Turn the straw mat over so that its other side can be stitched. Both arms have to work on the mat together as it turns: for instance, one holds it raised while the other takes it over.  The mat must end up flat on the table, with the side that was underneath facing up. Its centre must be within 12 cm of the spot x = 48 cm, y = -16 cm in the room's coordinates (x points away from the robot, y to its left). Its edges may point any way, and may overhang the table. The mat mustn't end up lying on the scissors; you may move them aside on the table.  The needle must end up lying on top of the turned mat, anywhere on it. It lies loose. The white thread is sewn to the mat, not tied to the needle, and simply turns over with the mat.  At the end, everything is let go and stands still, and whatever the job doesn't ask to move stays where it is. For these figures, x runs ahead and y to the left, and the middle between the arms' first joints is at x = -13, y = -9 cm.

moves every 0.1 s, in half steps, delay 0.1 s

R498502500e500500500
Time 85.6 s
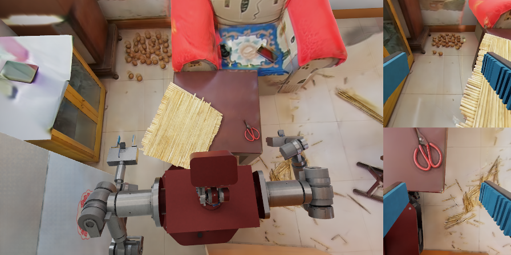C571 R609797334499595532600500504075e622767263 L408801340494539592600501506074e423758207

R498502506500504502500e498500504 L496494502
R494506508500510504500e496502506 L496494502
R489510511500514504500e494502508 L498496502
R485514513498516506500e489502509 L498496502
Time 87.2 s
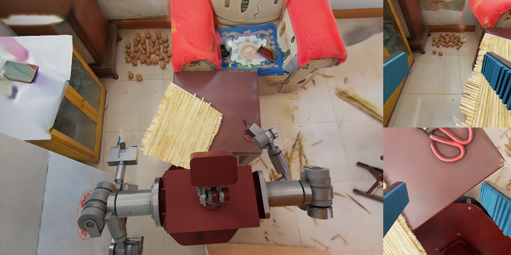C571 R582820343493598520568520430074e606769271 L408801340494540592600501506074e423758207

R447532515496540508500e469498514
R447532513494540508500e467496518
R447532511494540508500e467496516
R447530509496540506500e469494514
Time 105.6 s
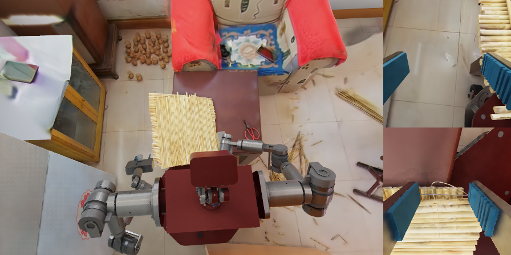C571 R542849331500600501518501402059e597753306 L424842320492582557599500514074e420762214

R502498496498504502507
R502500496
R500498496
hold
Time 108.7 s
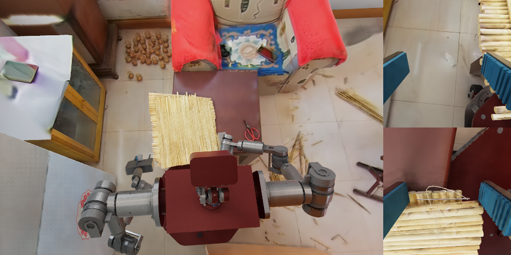C571 R542852330499600500513500401073e597754305 L424842320492582557599500514074e420762214

R500500496
R500500498500500500476
R500500498500500500476
R500500498500502500491
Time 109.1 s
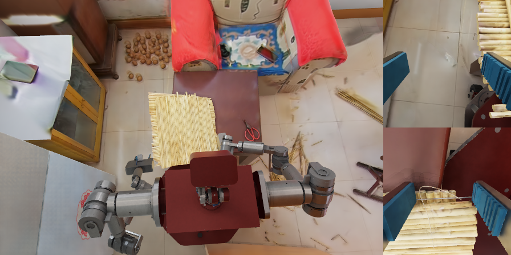C571 R542851328499600500514500401059e598754305 L424842320492582557599500514074e420762214

R500500500500500500492
R500500500500500500492
R500500500500500500492
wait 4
R502498500 L503500512503500492500
R506496500 L507502522505500482500
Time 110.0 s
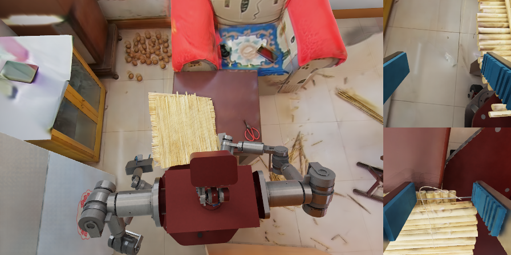C571 R542851328499600500513500401058e598754305 L424842320493582557599498514074e420763214

R504498500 L503500516503500488500
R508498504 L501500516503500488500
R513498509 L504502524503500482500
R510500505 L503502516503500488500
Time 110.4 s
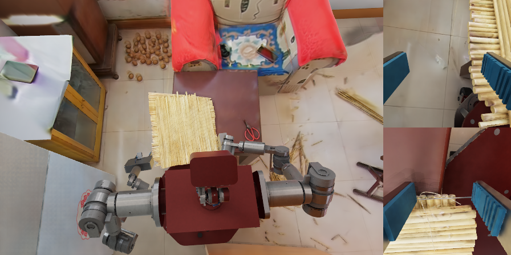C571 R544851329499600500514500401058e599754305 L426843324503581559598487513074e413763217

R511500511 L503500514503500490500
R517500519 L505502518501500486500
R517500519 L503502518503500488500
R515500519 L503500516503500490500
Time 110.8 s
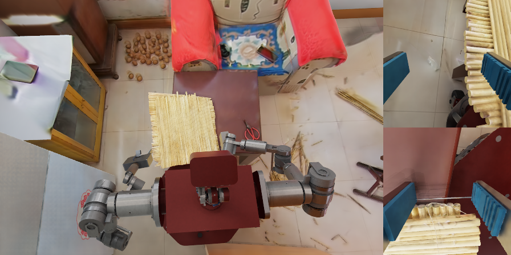C571 R547852331499600500514500401058e601754305 L426843328510579560597478513074e407763220

R515502523 L503500514501500488500
R514502525 L503500516503500488500
R515500523 L503500516503500490500
R507500512 L501500508
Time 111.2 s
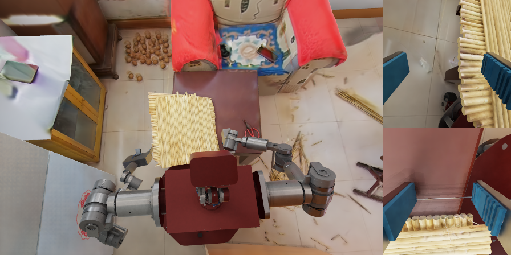C571 R550852336499600500514500401058e602753307 L427844331517577561594469513074e402763223

R507502512 L501500508500500494500
R513502521 L503500512503500490500
R515502523 L503500514503500490500
R515502521 L503500514501498490500
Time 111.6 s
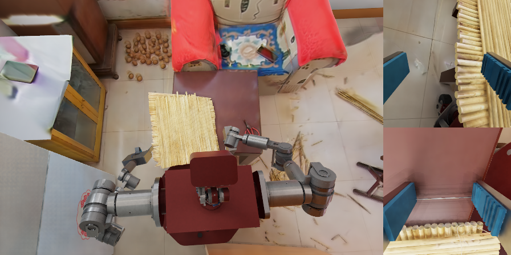C571 R552853340500600500514500401058e602752308 L427844333521575562592464513074e398763226

R517502519 L505500520503498486500
R519504517 L506502524503500482500
R513504513 L503500516503500488500
R510502507 L503500518503500486500
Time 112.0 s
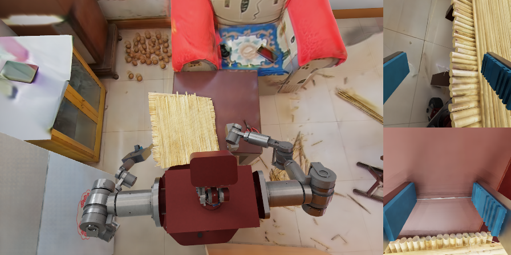C571 R556853344499600500514500401058e602751309 L428844337528572564588454513074e392762231

R512502503 L506502524503500480500
R508502503 L503500518503500488500
R502500500500500500516 L503500518503500490500
R500500500500500500516 L506502524503500482500
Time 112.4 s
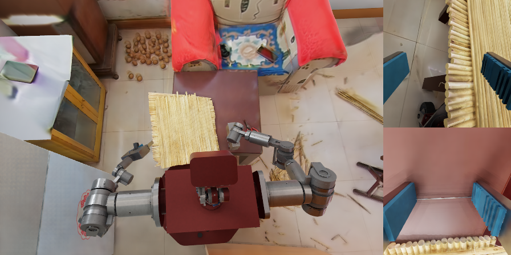C571 R557853345499600500513500401063e603751309 L429844341535567565583445512074e386761237

R500500500500500500506 L503498516503500488500
R500490500 L501498518503500490500
R502480500 L507502522501500482500
R502488500 L503500516501500488500
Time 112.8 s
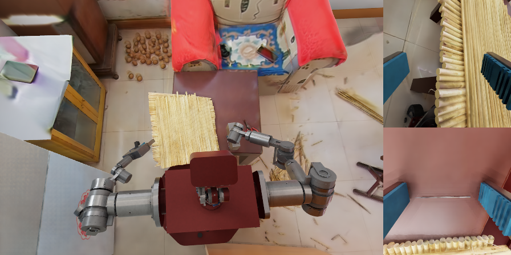C571 R557852345499600500513500401073e604751309 L431845345543562566576436511074e382759244

R495492510506500500476 L501498512503500492500
R489488519512500501476 L505500512503500490500
R487486521516500503492 L503500516503500490500
R487486521516500503500 L503500514503500490500
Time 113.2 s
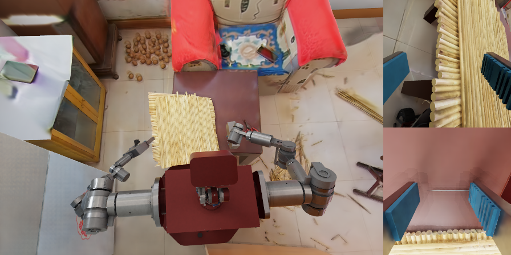C571 R556849348499600506513506401051e605750309 L431845348547557567570430511074e378757252

R495492514508500501500 L503498508
R493496514506500500474 L503498508500500496500
R487496521510500501474 L501500508500500494500
R485496523510500501491 L501500510503500492500
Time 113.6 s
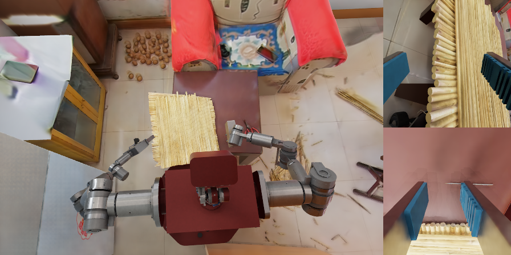C571 R554848352498599514513514402030e606750309 L431845350550554568567426510074e377756257

R485494523510500503500 L501502510502500494500
R485494523510498503500 L501500510500500494500
R485496523510498501500 L503498510501500492500
R491498513 L502498506
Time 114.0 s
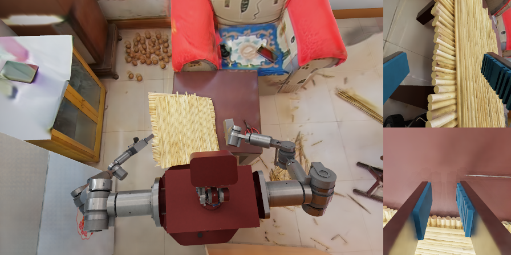C571 R550847357496598521513522403025e605751309 L431845352552551568563423510074e377755261

R491498511504500500487 L502500504
R489498517504500500487 L502500506502500496500
R487498517504500502495 L502500506
R489500513506500502500 L502500504500500496500
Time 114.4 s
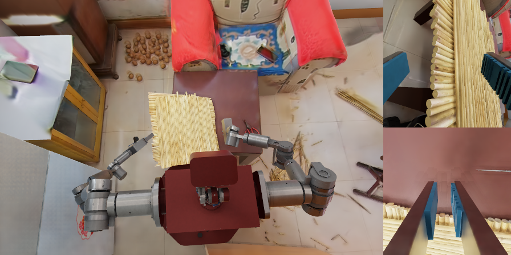C571 R548847360496597524513525404014e602751309 L431845353553549569561421509074e378756264

R491500513 L500500504
R493500512504500500500 L502498504
R496500508 L502498502500500498500
R494500508502500500487 L500500502
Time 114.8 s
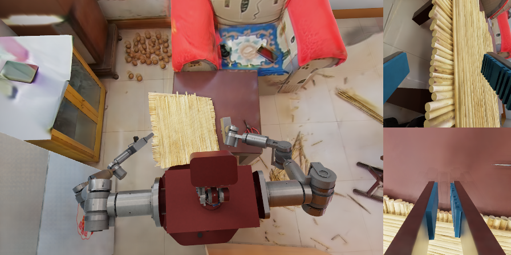C571 R547847363495596528513528405013e601750309 L431845354554548569559420509074e379756265

R493500510502500500487 L502500504502500498500e512508495
R493498510 Le512510495
R494498508504500500500 L502500502500502498500
R494500506 L500500502
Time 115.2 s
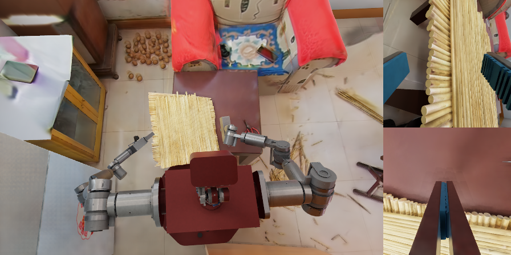C571 R545847365495595529513530405000e599750310 L432845354555547569558419509074e380757265

R496500506
R496500506 L500500502500500498500e508506495
R498500504502500500500 Le510508495
R496500504 L502500504
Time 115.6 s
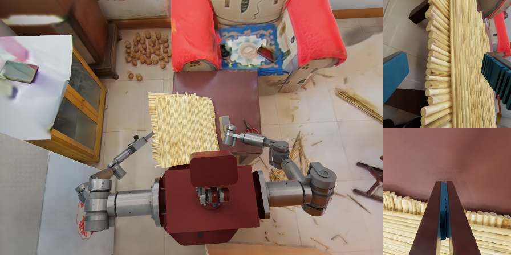C571 R545847366495595531513531406000e598750310 L432845355556546569557418508074e381757265

R496500504
R496498504
R498500504502500500500 L500500500500500498500
R498500504
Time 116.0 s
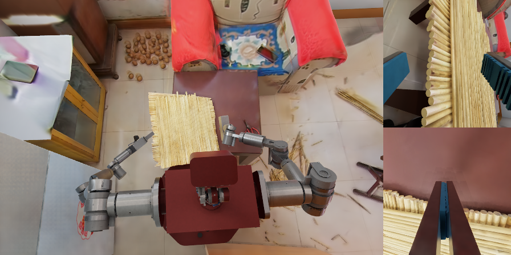C571 R544847367495595531513532406000e597750310 L432845355556546569557418509074e381757265

R498500504 L500500502
R498500504502500502500
R498500504 L500500502500500498500
R498500504
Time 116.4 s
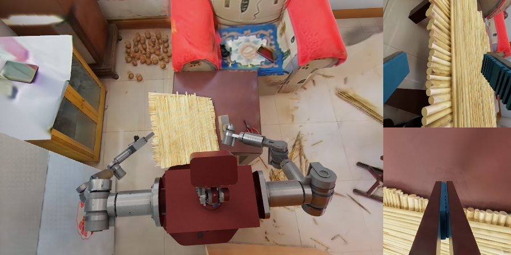C571 R543846368494594533512533407000e596750310 L432845355556546569557418509074e382757266

R496498504
R498498502 L502500502502500498500
R498500500
hold
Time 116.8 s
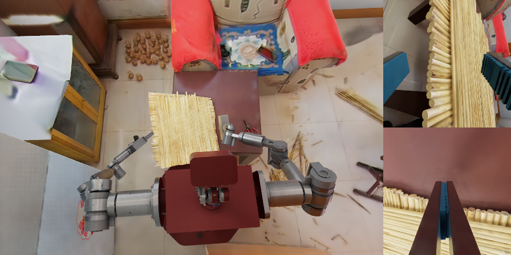C571 R543847368494594533512533406000e596750310 L431845356556545569556418508074e382758266

hold
hold
hold
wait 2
R498508500 L510506501
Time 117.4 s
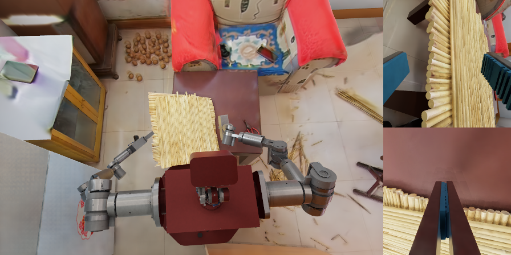C571 R543847368494594533512533406000e595750309 L432845356557545569556417508074e383758266

R492518499 L520512503
R490520499502500500500 L524512506
R490520497 L524512506
R492516497 L522510505
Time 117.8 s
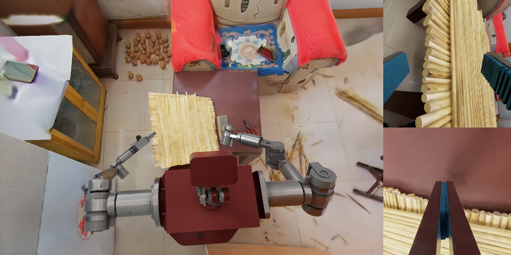C571 R541850369494594534512534407000e592750308 L435848356556545569556417508074e386760268

R492508499 L522510503
R488506497 L524514504
R488506497 L524514504
R488504497 L524512504
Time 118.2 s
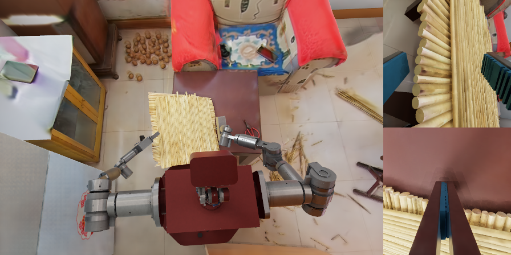C571 R539852369494594534512535407000e589751307 L440851357556545569556417508074e391762269

R492502497 L518496503500500498500
L514478503500500496500
L502474500501500492476
L494474498501500488475
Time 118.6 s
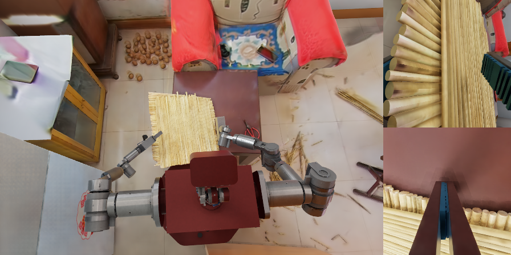C571 R539852369495594534512535407000e587751307 L444849358558544569554416508067e392762270

L492474499503500486491
L492474499503500486500e496500496
L496482500501500492500e499502492
L498482498502502494490
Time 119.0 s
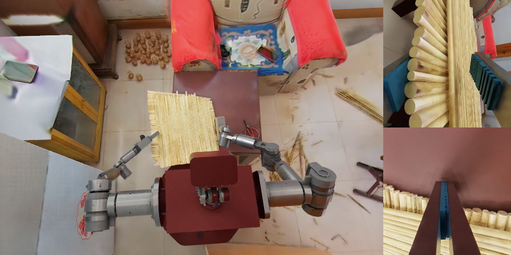C571 R539852369495594534512535407000e587751307 L442844357561538569546411508051e390761269

L500474500503500492490
Re497492508 L500472502501500490500
Re499492510 L500472500501500490500
L500470500503500490500
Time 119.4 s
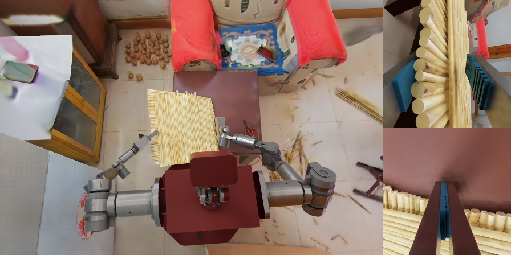C571 R539852368495594534512534407000e587750307 L442838357564533570540408507042e387760268

L500476498503500492500
L502476500501500492492
L502474500501500490492
L502472500503500490500
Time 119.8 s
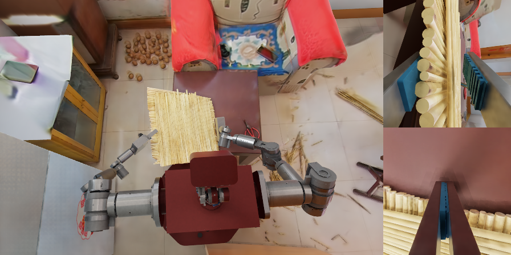C571 R539853368495594534512534407000e587750308 L442833357566528570533406506036e385759266

L502472500503500490500
L502472500501500490500
L502474500501500492500
L504478500500500502465
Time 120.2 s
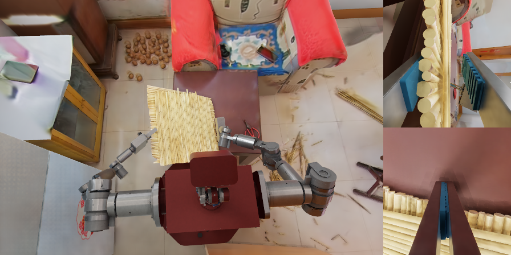C571 R539853368495594534512534407000e587750308 L443827357567522571526404505034e383758265

L508476501499500512465
L504482498499500512490
R506490502 L504484500499500510491
R510478503502498498500 L508478503499500510491
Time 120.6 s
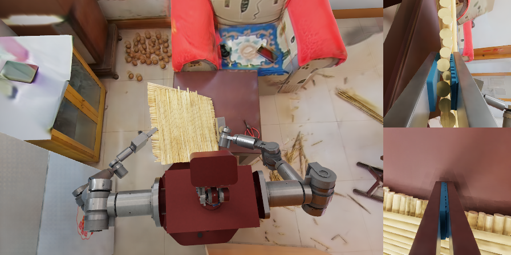C571 R539852367495594534512534407000e588750308 L445822358566526570531405506009e378756261

R514474503502496498500 L508476501499500510491
R516476503 L508478501499502508491
R516476505502498498500 L508478503499502508491
R514474505502496498500 L510476503499500508491e499502480
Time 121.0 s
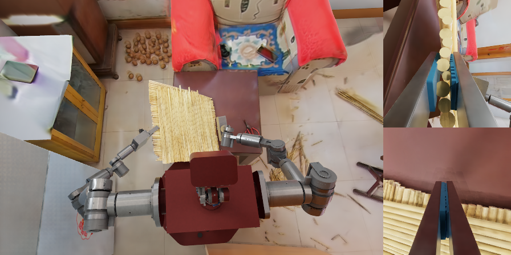C571 R540847368494594534515535407000e594749310 L447816358565531570536407507009e375754258

R512474503e529488516 L510478501499500508491e501502478
R514478503502498500500 L506478500499500508491
R512476503502496498525 L508478503499500508491
R510474503502498498525 L512478505499500508491
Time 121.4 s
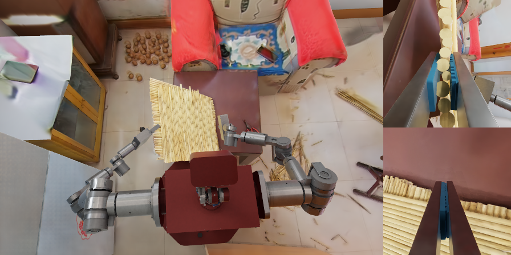C571 R543842368494593535517536408008e600747313 L449811359563535569542409507009e375754255

R508474504502498500509 L514478505499500508491
R508474503 L512478503499500508491
R508472503 L512478503499500508491
R508474503500498498500 L512478505499500508491
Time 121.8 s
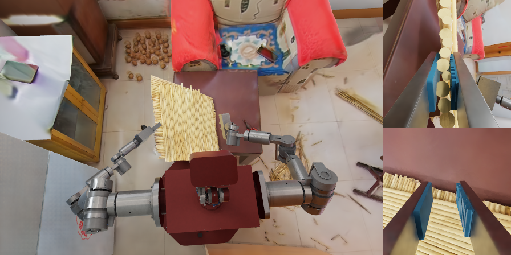C571 R544836368493593536519537409024e604746314 L452806359561539569547412508009e375754254

R508474503502496498500 L512476505499500508491
R506474502 L512478503499500508491
R506474502500498500525 L514480505499500508491
R506474502500498500525 L516478505501500508491
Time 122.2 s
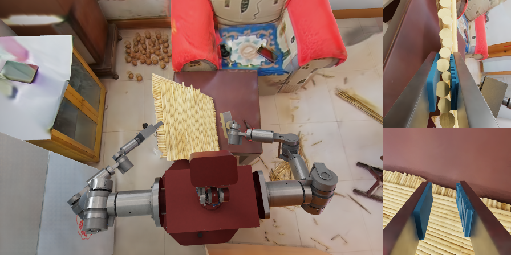C571 R545830369493593536521537410034e607744316 L455801360559543569551415509009e376755254

R506472502502498498507 L514478505501502508491
R506472502e508504497 L514480507499502508491
R504474502e508506495 L516480505499500508491
R504472502502498500500 L516478505499500508491
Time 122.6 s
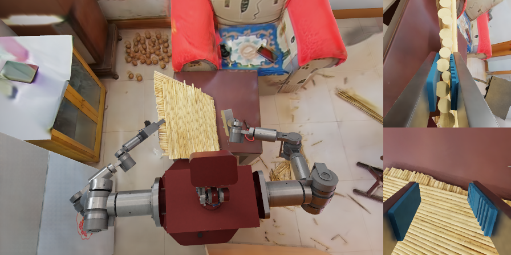C571 R546824370493592538522538410049e609742317 L458797361557546568556418509009e377756256

R504472502 L514478505499500508491
R506474504 L516478505499500508491
R504484502 L510486505
R504482500500498500524 L510486505502500504491
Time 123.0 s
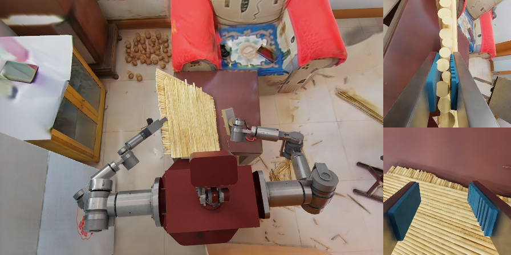C571 R546819369492592538523539411049e611742317 L461792362554550568560421510009e380757259

R504476500500498500524e504506494 L516482505500500506491
R504474502502498498506e500508494 L518480505499502508491
R502474502 L518480507499502508491
R500472502 L518480507499500508491
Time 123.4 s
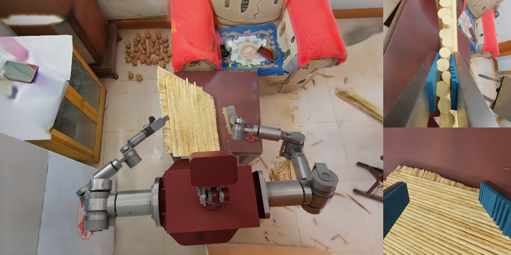C571 R547814370492592538525539411073e612742317 L464789363552552567564424510009e382758263

R504472502500498500500 L520478505501500508491
R504474502 L518480505501500508491
R502474502e498508494 L518480507499500508491e512496537
R502484500e495514490 L512486505e504494526
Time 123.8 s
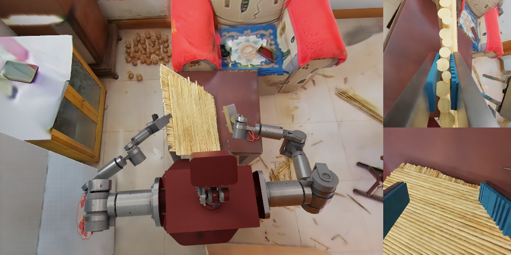C571 R547807370492592539526539412073e613740318 L468785364549556567568428510009e386759269

R502484500502498500500 L512488503500502506491
R502476502 L516484505499500508491
R502472504 L520480507501502508491
R502472502500498498500 L520480507499502508491
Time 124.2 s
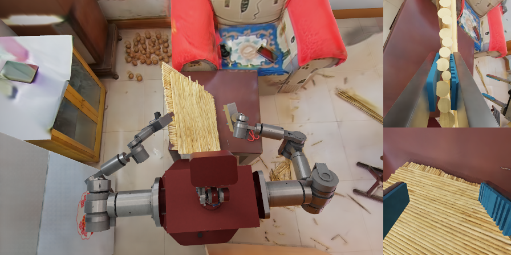C571 R547803370491592539527540412073e613741317 L471781365546558567572431510009e390759275

R502474502e494506498 L520482505499500508491e541510523
R502474502e492510494 L520480505500500506491e547512517
R500472500502498500500 L520480505500500506491
R502474500 L522480505499500508491
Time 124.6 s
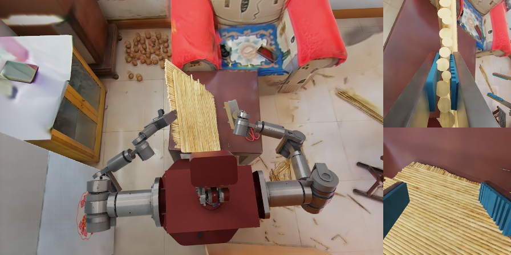C571 R547797371491592539529540413073e612740318 L476778366543561566575435511009e397760280

R502484502 L514488505
R500484502 L514488503500500504491e538510504
R500476502500498500500e490506497 L518484503500500506491e552510509
R502472502e490508495 L524482506500500506491
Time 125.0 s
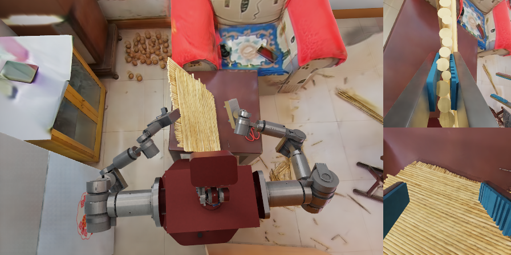C571 R547792371491591540530541414073e611739319 L479775367540564566578439511009e404760285

R500472502502500500500 L522482505499500508491
R500472502 L522482505499500508491
R502474502500498498500 L522482505500500506491e556502508
R500474504500496498500 L520482505500500506491e564506502
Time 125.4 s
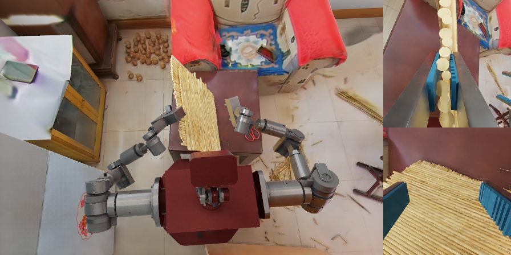C571 R548787371491591540531541414073e610739319 L484771368536566565582444511009e413759290

R500472502e486506497 L522482503500500506491
R500482500e485516491 L516488503
R500484502502500502500 L514488503500500504491
R500476502 L520484503500500506491e547492511
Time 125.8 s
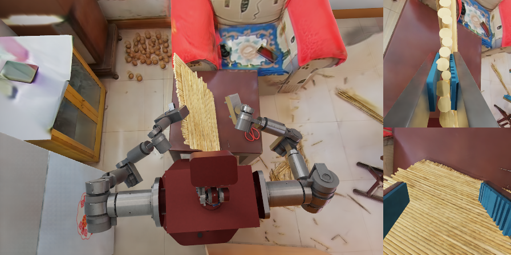C571 R547781372490591541532542415073e607739320 L487769369533568565584448512009e422759292

R500472504502498498500 L524482504499500508491e552490509
R500472504 L526484504498498506491
R500472502e480504499 L524482504500500506491
R500472502500498500500e478508497 L524482504500500506491
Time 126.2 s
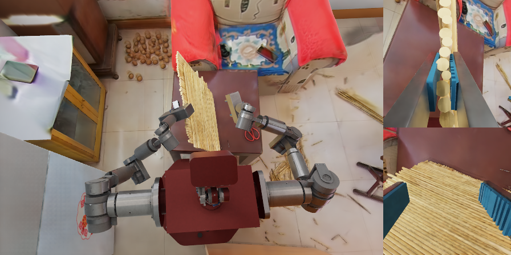C571 R547776373490590542533542416073e606737321 L491765370529571564587453512009e431756295

R496474502 L524484504500500506491
R500474504500498500500 L524482506500500506491
R500484502 L514488503
R500484502e482506497 L510484503500502504491
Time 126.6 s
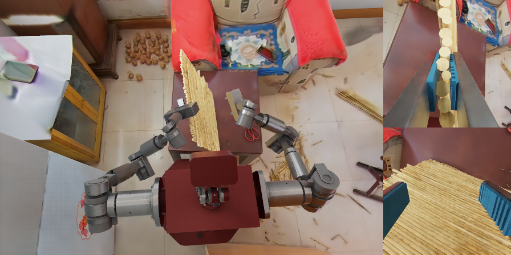C571 R547770373489590541535542416073e603737322 L496762370526573564590457512009e437752299

R500478502502498498500e476504496 L512480505499506510491
R496474502 L516474507501508510491
R498478504 L514478505499506508491
R500478504500498500500 L514480505499506510491e504464530
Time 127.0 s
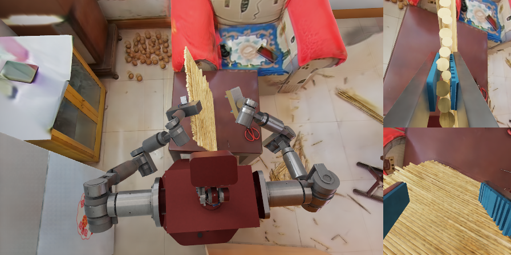C571 R546766373490590542536543417073e600736322 L498759371524574562593464508009e440747303

R500474504e480498501 L516480507499510512491e502460534
R498472504502498500500e476498500 L517478509501512512491
R496474502 L520480507501514514491
R498478502500498498500 L520480507501516516491
